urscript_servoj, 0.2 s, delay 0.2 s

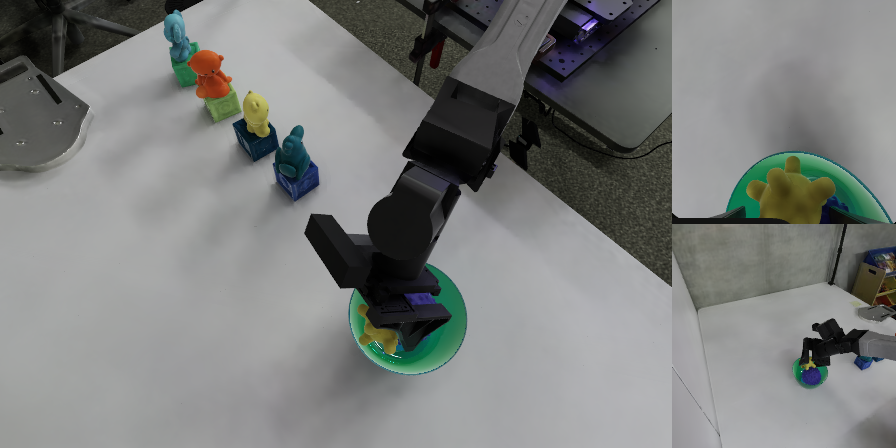R joints 16 162 139 -27 -2 38, 616 206 91, 61 20 -76, -22 -88 -41, 70. Camera 756 258 627, -29 -34 -89, -75 66 -1
servoj([0.2740, 2.8207, 2.4175, -0.4672, -0.0301, 0.6591])
rq_move(12)

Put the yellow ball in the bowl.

servoj([0.2733, 2.7632, 2.4160, -0.4808, -0.0293, 0.6582])
